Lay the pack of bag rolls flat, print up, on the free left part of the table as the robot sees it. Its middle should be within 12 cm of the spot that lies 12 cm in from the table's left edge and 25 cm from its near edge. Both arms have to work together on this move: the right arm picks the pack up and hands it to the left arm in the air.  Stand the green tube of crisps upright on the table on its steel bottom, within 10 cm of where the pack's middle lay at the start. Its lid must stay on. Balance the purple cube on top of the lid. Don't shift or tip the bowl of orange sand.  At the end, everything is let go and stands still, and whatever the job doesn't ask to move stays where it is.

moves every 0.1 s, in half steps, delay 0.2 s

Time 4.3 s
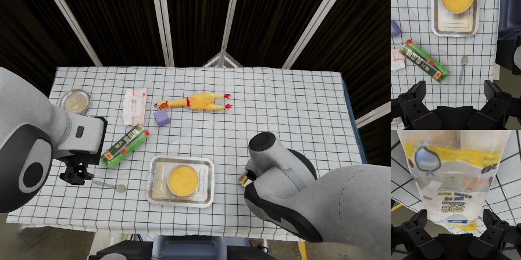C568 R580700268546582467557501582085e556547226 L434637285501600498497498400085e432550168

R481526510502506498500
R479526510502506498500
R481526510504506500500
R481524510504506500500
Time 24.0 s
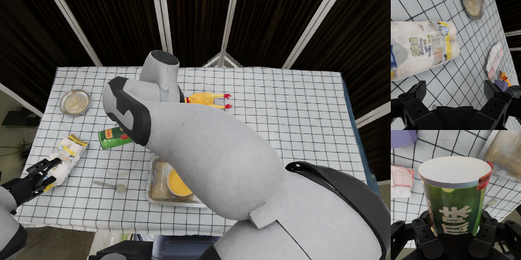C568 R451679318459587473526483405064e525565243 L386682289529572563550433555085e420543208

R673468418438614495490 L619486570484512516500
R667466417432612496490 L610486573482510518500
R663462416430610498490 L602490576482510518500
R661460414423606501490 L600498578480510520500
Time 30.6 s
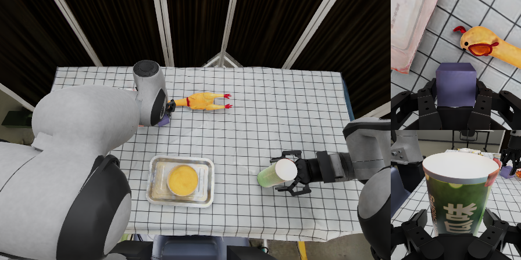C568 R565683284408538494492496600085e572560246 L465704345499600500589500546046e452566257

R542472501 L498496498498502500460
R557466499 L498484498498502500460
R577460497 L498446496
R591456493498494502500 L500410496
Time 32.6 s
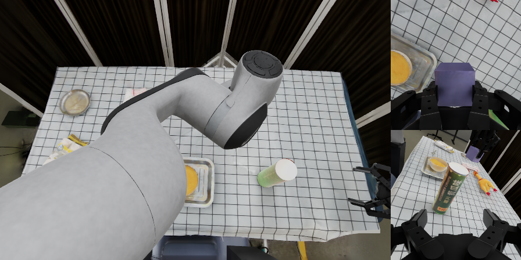C568 R614660274414540530513461591085e586554229 L533656306504600496589498545041e455549227

R480482478 L620458417509496509490
R482480482 L624466424509496511490
R487480488 L610472436509496511490
R493484495 L597476449509496511490
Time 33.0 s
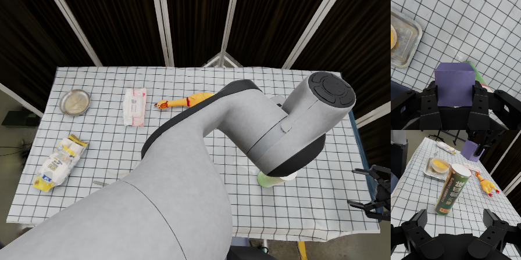C568 R612660272413540528512462592085e585554228 L554649290505600496590498545041e459550224

R498492500 L570480468511496509490
L548482484511496509490
R502506502 L522484499511496509490
R504510502494502497500 L503486506511496509490
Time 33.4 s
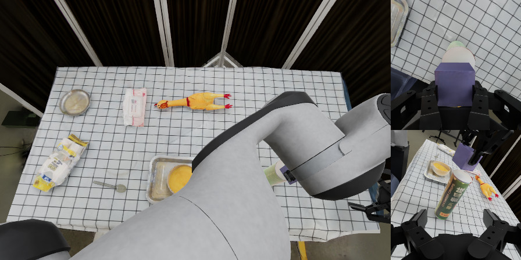C568 R611657271413540529511460591085e584552225 L571647279504600495590499544041e467553225

R504510502 L491486511511496507490
R504506502 L484486512513496508490
R504504500 L483486510513496508490
R502502500 L483486510513496508490
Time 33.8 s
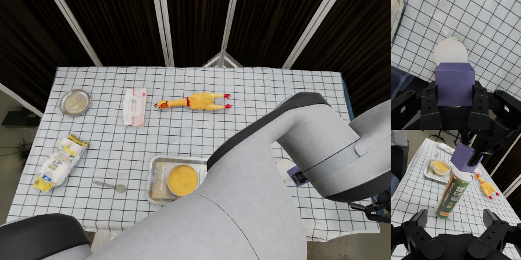C568 R611657271413541528512461591085e584551225 L575647278503600494590500544041e470555226

L483486510513494508490
L485486506511496507490
L488486501507498505490
L488488499
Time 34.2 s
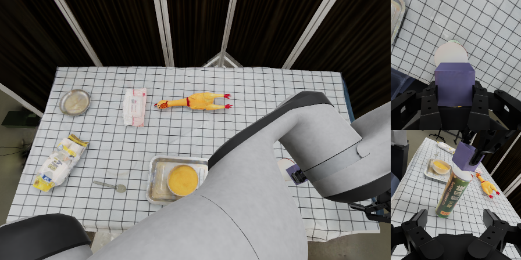C568 R611658271413541528512461592085e583551225 L574647279501600497589500545041e470555226

L490492499
L490496501
L492500501
L494504499
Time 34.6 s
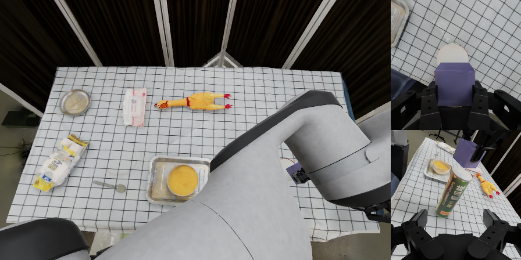C568 R611658271413541528512461592085e583551225 L573645279500600500589500546041e469554225

L496506498
L496506496
L498504496
hold
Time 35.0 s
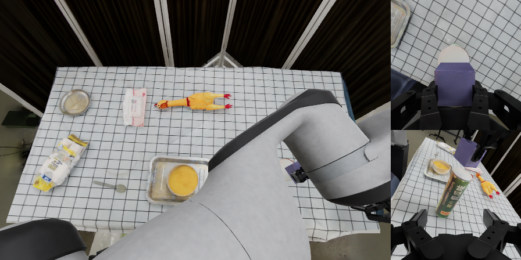C568 R611658271413541528512462592085e583551225 L573645279499600500589501546041e469554225

hold
hold
L504498500
hold
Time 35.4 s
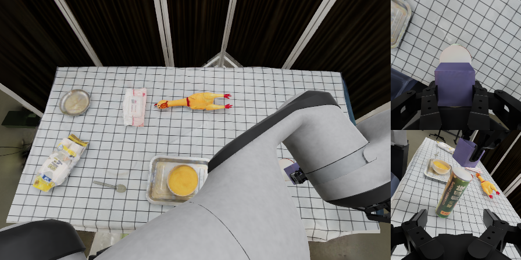C568 R611658271413541528512462592085e583551225 L572645279499600500589501546041e469554225

hold
hold
hold
L500508504
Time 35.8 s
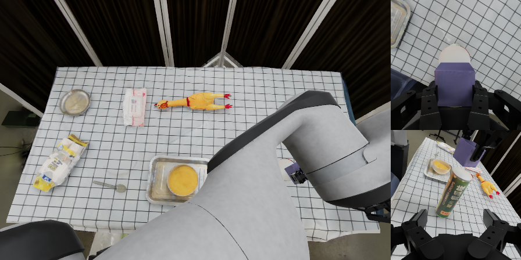C568 R611658271413541528512462592085e583551225 L572645279500600500589500546041e469554225

L497512510
L494526519
L490536531
L490542533
L492542531
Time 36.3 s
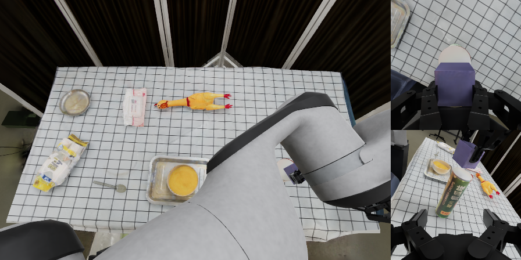C568 R611658271413541528512462592085e583551225 L572647279500600500589500546041e469554225

L497540524
L504538519
L507534513
L507532513
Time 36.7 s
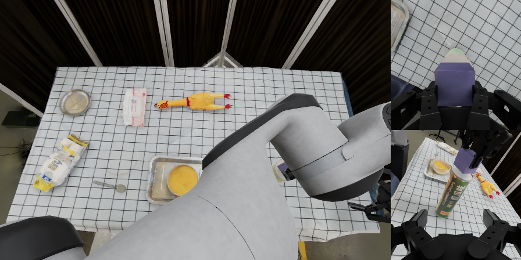C568 R611658271413541528512462592085e583551225 L570651282500600501588500547041e469554226

L507524513
L507520513
L507514513
L507512513
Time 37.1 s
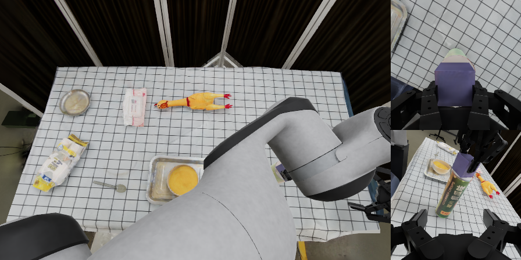C568 R611658271413541528512462592085e583551225 L570654282500600500588500547041e470555226

L507510513
L507510513
L507510513498502500540
L507510511498500500540
L507506509498500500540
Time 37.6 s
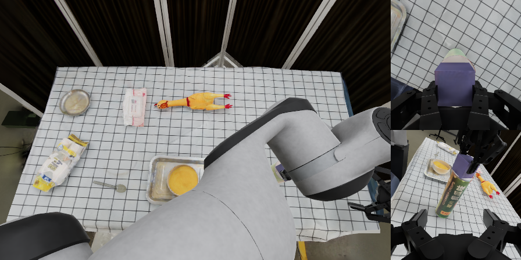C568 R611658271413541528512461592085e583551225 L570655282500600500589500546041e470555227

L507502505498500500535
L508476501500500500523
L506454497500500500510
L503418494
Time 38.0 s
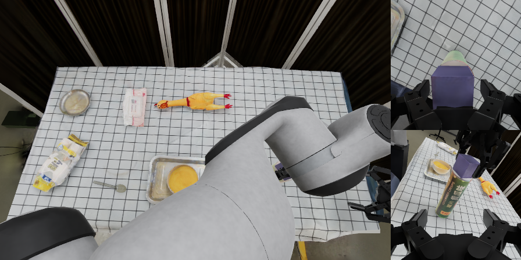C568 R611658271413541528512462592085e583551225 L570657284500600500589500546080e471556228

L499392492
L493386489
L489388487
L488418482
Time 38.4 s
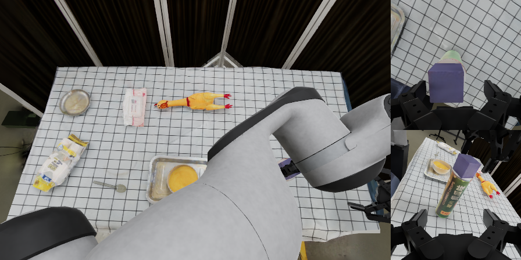C568 R611658271413541528512462592085e584551225 L572649286500600500589500546085e471556228

L486444482
L486470480
L486482480
L486486480
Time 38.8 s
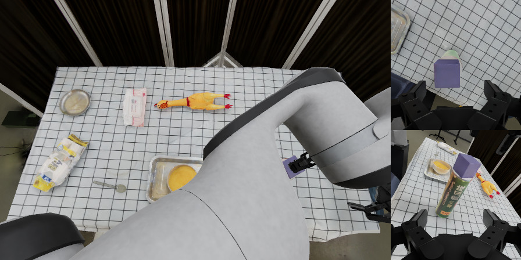C568 R611658271413541528512462592085e584551225 L572638286500600501589499546085e469555226

L488486482
L488486482
L490486485
L491486487
